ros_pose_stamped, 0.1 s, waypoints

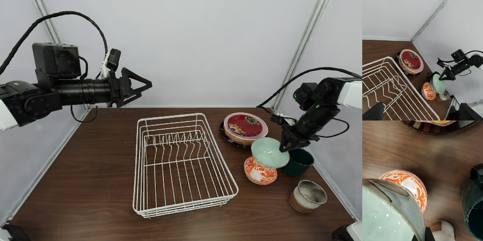R 290 -351 145, 3 24 -97, 23 -95 -23, 4. L 322 115 358, 50 -83 -23, -55 -52 65, 84. Camera -87 5 582, 77 0 -63, 0 -100 0
right_pose: {position: {x: 0.2896, y: -0.3511, z: 0.1452}, orientation: {x: -0.986, y: -0.115, z: -0.031, w: 0.119}}
right_gripper: {position: 0.0038}
left_pose: {position: {x: 0.3216, y: 0.1147, z: 0.3580}, orientation: {x: 0.778, y: -0.113, z: 0.393, w: 0.478}}
left_gripper: {position: 0.0836}

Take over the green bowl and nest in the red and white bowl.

right_pose: {position: {x: 0.2737, y: -0.3462, z: 0.1242}, orientation: {x: -0.982, y: -0.109, z: 0.020, w: 0.151}}
right_gripper: {position: 0.0000}
left_pose: {position: {x: 0.3186, y: 0.1192, z: 0.3633}, orientation: {x: 0.778, y: -0.109, z: 0.394, w: 0.477}}
left_gripper: {position: 0.0843}
